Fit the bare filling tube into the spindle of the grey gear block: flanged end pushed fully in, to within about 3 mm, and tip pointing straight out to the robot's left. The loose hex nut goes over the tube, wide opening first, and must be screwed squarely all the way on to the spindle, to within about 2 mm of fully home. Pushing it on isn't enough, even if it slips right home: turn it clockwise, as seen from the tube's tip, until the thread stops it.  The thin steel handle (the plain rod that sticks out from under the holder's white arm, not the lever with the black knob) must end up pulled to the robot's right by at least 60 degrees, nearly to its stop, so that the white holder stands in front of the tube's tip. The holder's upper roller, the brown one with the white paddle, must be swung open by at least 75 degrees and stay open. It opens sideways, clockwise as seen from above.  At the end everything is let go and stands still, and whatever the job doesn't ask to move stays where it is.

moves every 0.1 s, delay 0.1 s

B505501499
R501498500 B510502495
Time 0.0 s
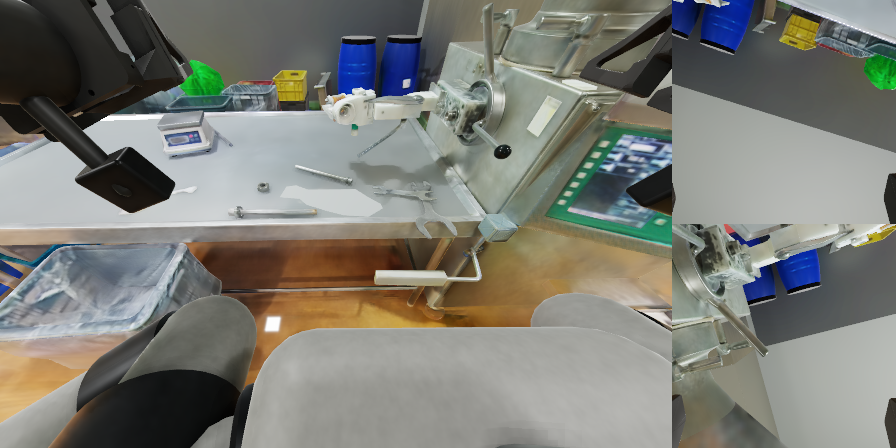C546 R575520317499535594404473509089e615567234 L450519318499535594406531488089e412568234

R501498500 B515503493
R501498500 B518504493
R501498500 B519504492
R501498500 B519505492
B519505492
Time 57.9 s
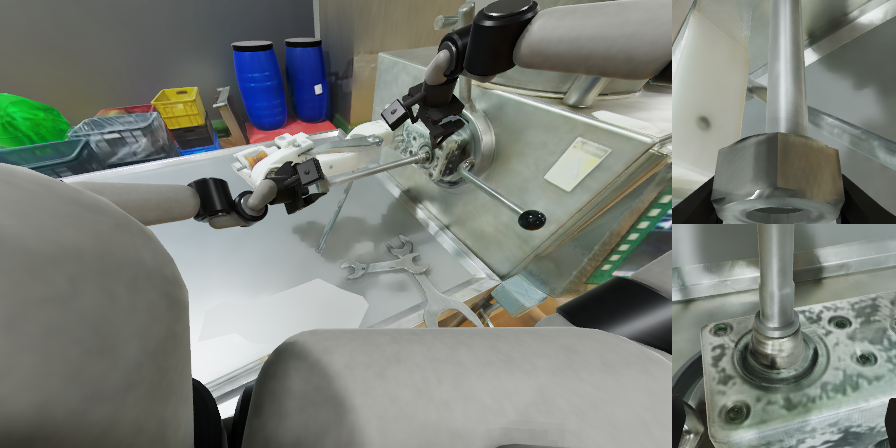C546 R555557377516591538464469588089e600512284 L493579359570535563531565430045e418521266

hold
hold
hold
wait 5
L499500499
L499499497
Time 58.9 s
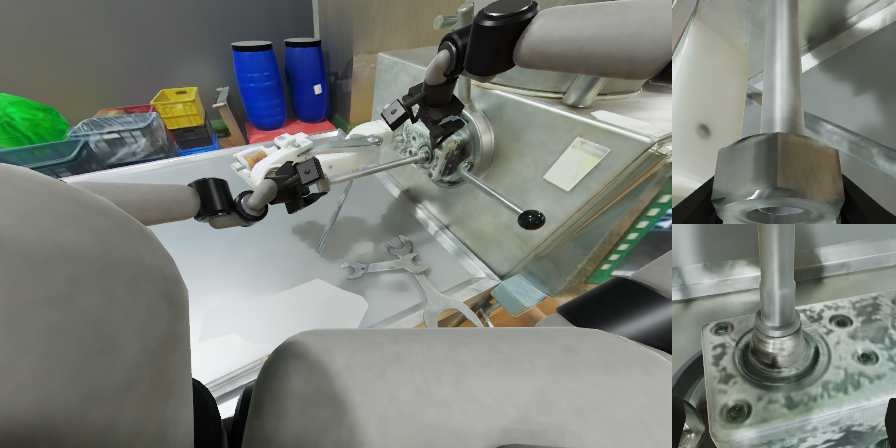C546 R559554377516591538464469588089e604509284 L497576358570534563531565430045e422518265

L499499496
L501498495
L502498497
L502499499
L502500501
L503501501
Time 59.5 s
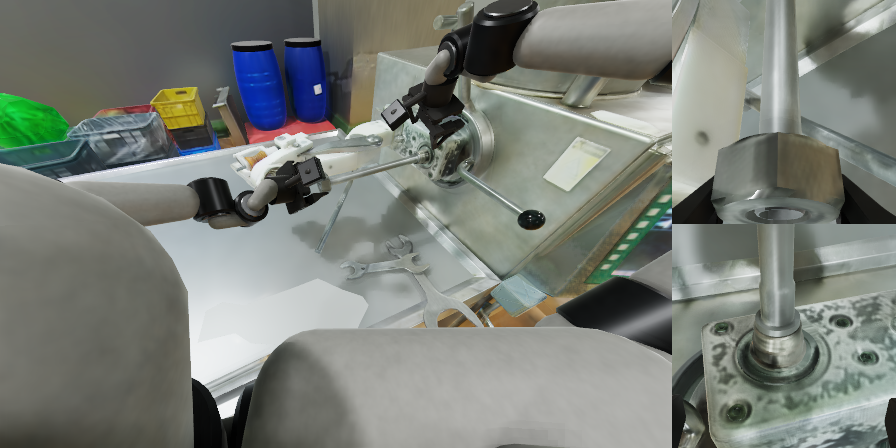C546 R559554377516591538464469588089e604509284 L498575357570534563531565430045e422518265

L504500501
L505500501
L503499501
L501499501
hold
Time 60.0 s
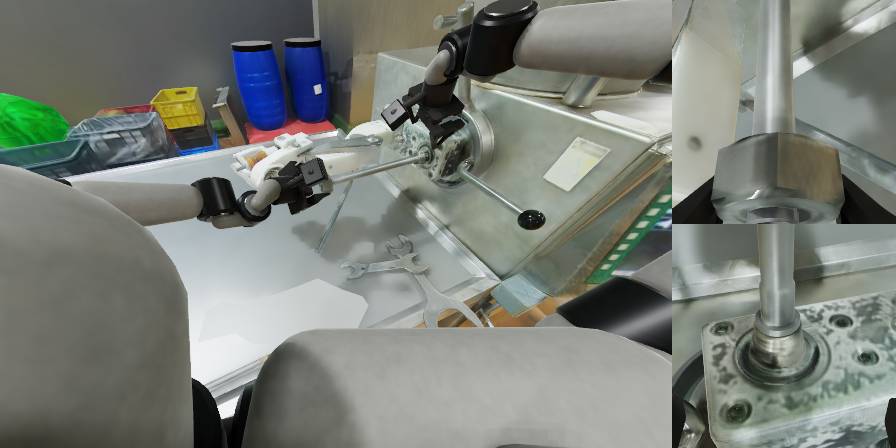C546 R559554377516591538464469588089e604509284 L499576357570534562531564430045e422518266

hold
L504498503
L507498504
L509497504
L505499502
L505499503
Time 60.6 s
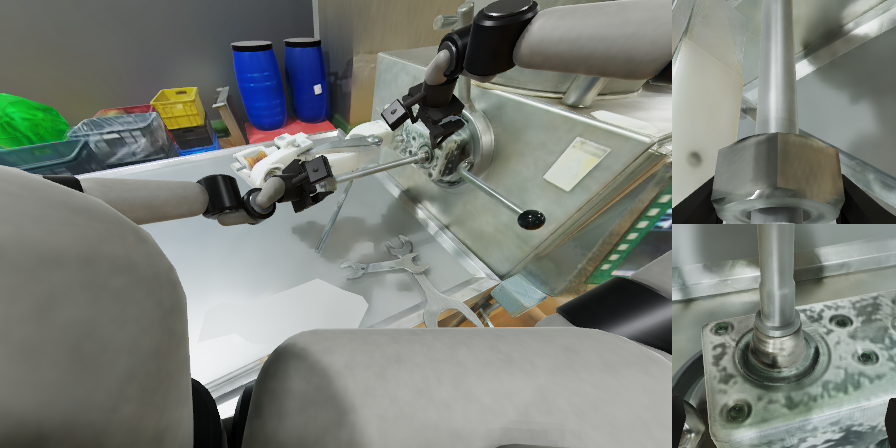C546 R559554377516591538464469588089e604509284 L501576358570535562530564430045e423519267

L505499504
L507498504
L506499504
L503500503
L500500502
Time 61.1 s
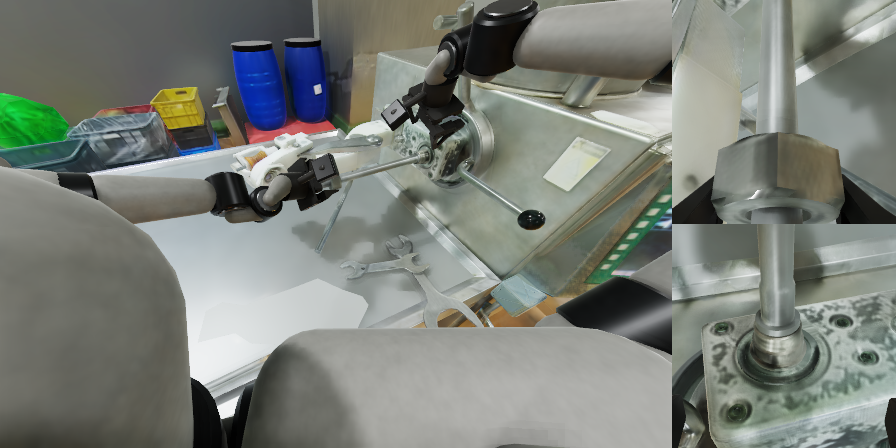C546 R559554377516591538464469588089e604509284 L504575359571535562530564430045e423519269

L498500502
L498500502
L498500501
L498500501
L498501501
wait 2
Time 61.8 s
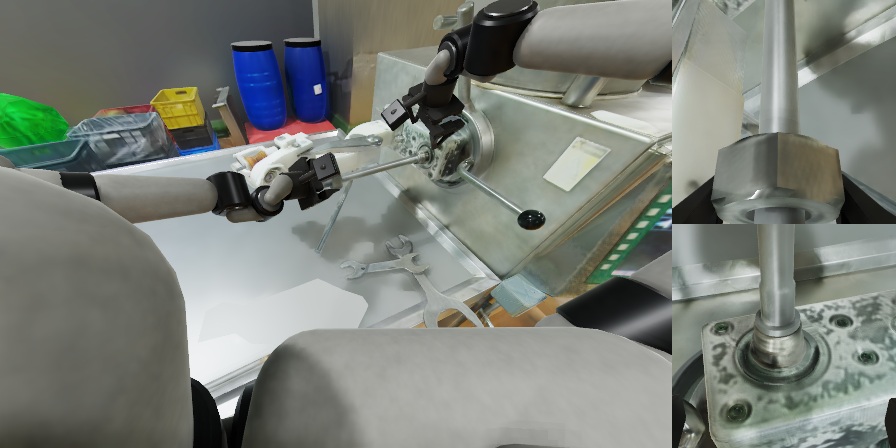C546 R559554377516591538464469588089e604509284 L505575360570534562531564430045e424519269

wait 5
L500501500500499501514
L500501500500499501509
L501500500500500500508
L502501499
L501502499
